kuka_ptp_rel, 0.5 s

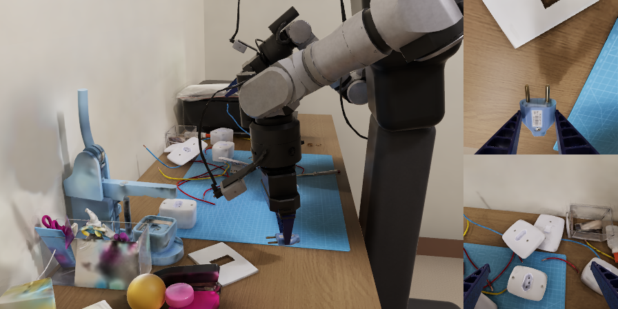R joints -10 -7 -6 -138 -14 87 -93, 435 -218 219, 79 12 -60, 15 -99 0, 103. L joints -18 88 -42 -110 79 63 45, 225 393 62, -6 -2 -100, 26 -96 1, 36. Camera 209 1135 481, 15 -93 -33, -99 -16 0

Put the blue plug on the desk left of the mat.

L: PTP_REL {A1 6.79, A2 6.41, A3 -0.13, A4 4.36, A5 5.71, A6 -7.84, A7 19.25}
L: GRIP(0.0)
